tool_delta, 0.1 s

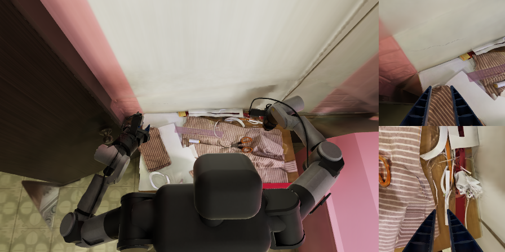R 372 1233 448, -7 99 13, 17 -11 98, 18. L -226 1116 391, 28 62 73, 93 0 -36, 29. Camera 1307, -1 94 33, 100 2 0

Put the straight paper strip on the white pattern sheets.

R483514508499497502499 L500500500500500500501
